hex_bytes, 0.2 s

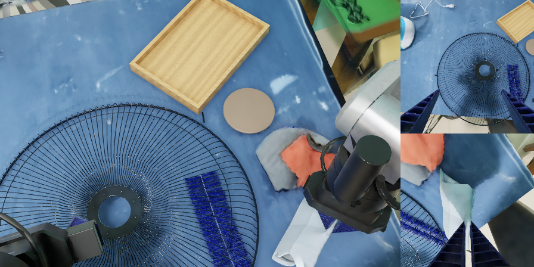R 212 741 196, 3 100 -3, 88 -4 -47, 9. L -191 519 126, -16 80 58, 95 -3 31, 103. Camera 838, 0 90 44, 100 0 0

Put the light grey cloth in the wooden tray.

8017E97EC806801803FFF800800800800800800000
